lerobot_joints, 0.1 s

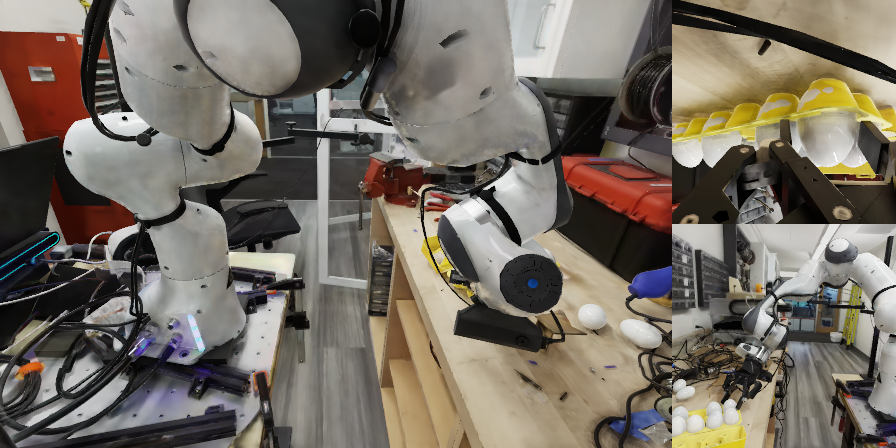R joints -58 46 52 -128 55 154 -139, 559 91 46, 28 77 -57, -94 33 0, 54. Camera 220 -484 467, 3 90 -44, 100 -3 2
{"j1.pos": -57.9, "j2.pos": 46.0, "j3.pos": 52.2, "j4.pos": -128.2, "j5.pos": 54.9, "j6.pos": 153.6, "j7.pos": -139.5, "grip.pos": 62}

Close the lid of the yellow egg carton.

{"j1.pos": -57.8, "j2.pos": 35.0, "j3.pos": 54.4, "j4.pos": -131.7, "j5.pos": 52.1, "j6.pos": 152.2, "j7.pos": -133.9, "grip.pos": 62}
